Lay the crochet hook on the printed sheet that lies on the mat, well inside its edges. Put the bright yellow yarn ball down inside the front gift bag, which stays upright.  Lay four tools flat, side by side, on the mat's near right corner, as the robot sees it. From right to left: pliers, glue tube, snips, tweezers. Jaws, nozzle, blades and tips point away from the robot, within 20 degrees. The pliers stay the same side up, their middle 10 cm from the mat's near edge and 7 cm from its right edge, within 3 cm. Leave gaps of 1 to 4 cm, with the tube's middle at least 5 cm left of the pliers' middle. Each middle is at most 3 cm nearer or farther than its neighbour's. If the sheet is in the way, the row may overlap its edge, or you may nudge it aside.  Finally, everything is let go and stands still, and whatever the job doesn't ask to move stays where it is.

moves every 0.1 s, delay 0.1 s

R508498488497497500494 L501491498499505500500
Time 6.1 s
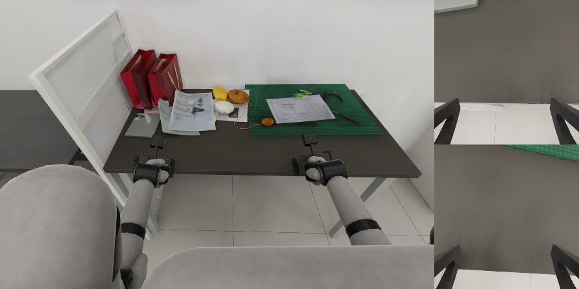C546 R587660382511567573598479504089e580604265 L444660380483567572597525500089e458604264

R518495476494494500494 L502483495498510500500
R523496469493493499500 L502480494497512500500
R525498467492493499493 L502484491496512500500
R521498467492493500493 L503485490496513500500
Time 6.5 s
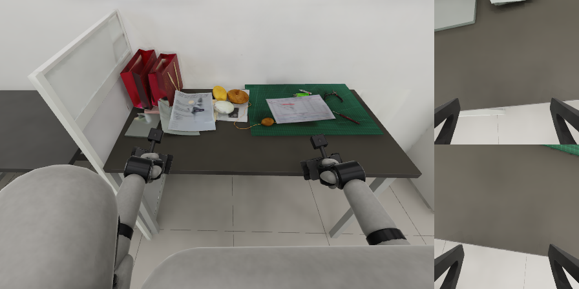C546 R593658374506572569597479513082e588603259 L445651380492568573596524488089e452602262

R523496469493493499500 L502484491496513501500
R522496469493493499493 L502484490496512501500
R521498467492492500493 L503483491496512500500
R521497468492492500500 L502481493497512500500
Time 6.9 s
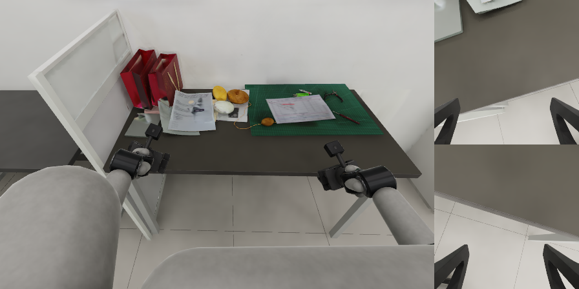C546 R601656362499578563595480525071e598599250 L447644377505571570592523470089e442597259

R521497468492493500493 L500482492496512500500
R520496468492493500493 L499478494497512501500
R519497468492493499500 L499477496498512501500
R519497467492492499493 L500477495497512500495
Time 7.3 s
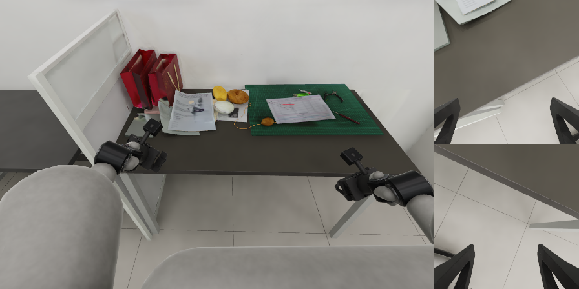C546 R609654350494584554591483537062e608593241 L449637374518575564586521453089e433591258

R519497467492492500493 L500478494497512500495
R519497468492492500500 L500476496498512501500
R517497469493492500494 L500476496498512501500
R517497468493492500494 L501476495498512500500
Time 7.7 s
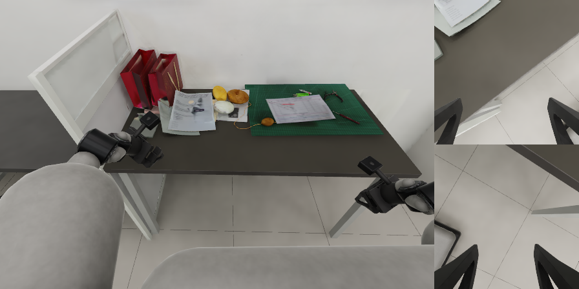C546 R618652337489589544587487547054e614585234 L450629371528577557576518438084e426583258

R517499467492493501500 L501476496499512500500
R515499467492492501493 L501477496498512501500
R517498467492492500493 L501477495498512501500
R519498467492493500500 L501476496498512500500
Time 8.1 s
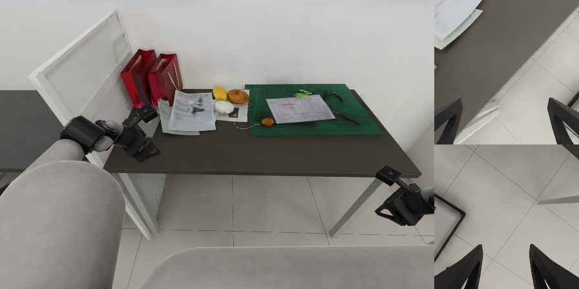C546 R625650326484592535581492558044e616580226 L451621369538579548565515425084e421575259

R520499467492493500493e493501482 L501477495498512500500
R521498467492493499493e490505483 L501477495498513500500
R521496469493494500500 L499478495498512501500
R514498481496497500500 L499474495497514501495
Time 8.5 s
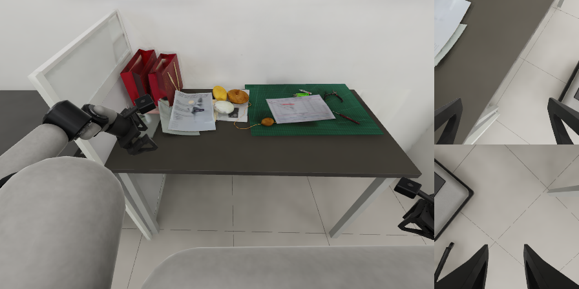C546 R632648313481596523574498567035e615579220 L453612366546580538550512414084e417567260

R505501493 L500470494496516500495
Re490513499 L500466494496517500500
Re488517499 L501468492496517500500
R500497503 L500472492496516500500
